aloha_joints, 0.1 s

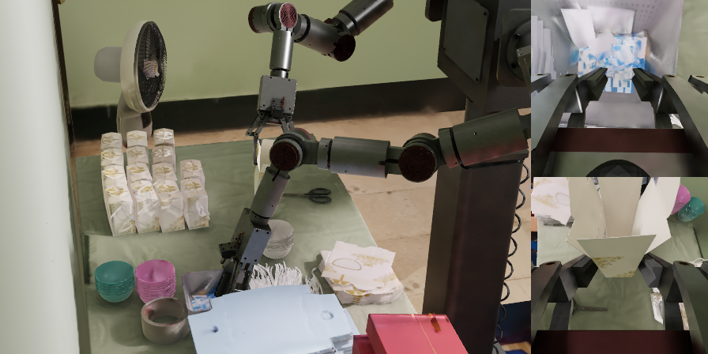R joints 157 -97 -90 -54 23 93 -54, 485 10 169, 23 51 -83, 97 -16 17, 51. L joints 21 97 -74 -22 -4 69 -33, 649 302 21, 38 2 -93, 4 -100 0, 38. Camera 883 1752 1149, -19 -85 -49, -98 22 0
[0.375, 1.697, -1.286, -0.379, -0.072, 1.203, -0.581, 0.46, 2.734, -1.701, -1.563, -0.949, 0.402, 1.623, -0.941, 0.62]

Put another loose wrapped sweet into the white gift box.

[0.357, 1.703, -1.284, -0.335, -0.077, 1.184, -0.581, 0.48, 2.734, -1.701, -1.563, -0.949, 0.402, 1.623, -0.941, 0.59]
